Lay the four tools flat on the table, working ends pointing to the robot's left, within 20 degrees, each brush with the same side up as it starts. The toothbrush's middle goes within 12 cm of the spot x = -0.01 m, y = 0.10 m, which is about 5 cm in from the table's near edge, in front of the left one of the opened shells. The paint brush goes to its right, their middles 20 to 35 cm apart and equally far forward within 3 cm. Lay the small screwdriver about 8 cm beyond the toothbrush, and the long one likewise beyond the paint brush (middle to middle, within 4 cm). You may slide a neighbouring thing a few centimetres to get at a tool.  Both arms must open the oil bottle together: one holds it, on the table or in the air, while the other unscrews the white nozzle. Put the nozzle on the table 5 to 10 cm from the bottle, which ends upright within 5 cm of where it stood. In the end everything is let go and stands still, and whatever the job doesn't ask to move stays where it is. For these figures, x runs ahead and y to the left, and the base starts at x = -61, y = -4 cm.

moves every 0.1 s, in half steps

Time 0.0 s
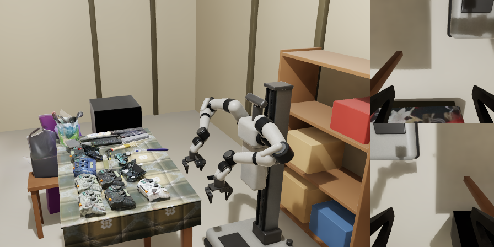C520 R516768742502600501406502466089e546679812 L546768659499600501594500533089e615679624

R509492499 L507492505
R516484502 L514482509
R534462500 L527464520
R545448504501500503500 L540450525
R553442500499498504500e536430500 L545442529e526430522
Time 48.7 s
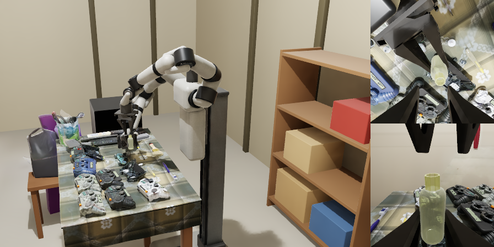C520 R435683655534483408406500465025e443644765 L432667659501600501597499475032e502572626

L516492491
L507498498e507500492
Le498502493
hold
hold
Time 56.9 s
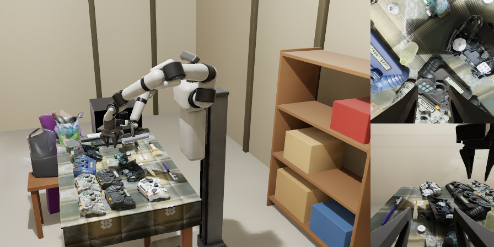C520 R428680683534483408406500466049e451634777 L414680640500600500596500474035e490585618

done
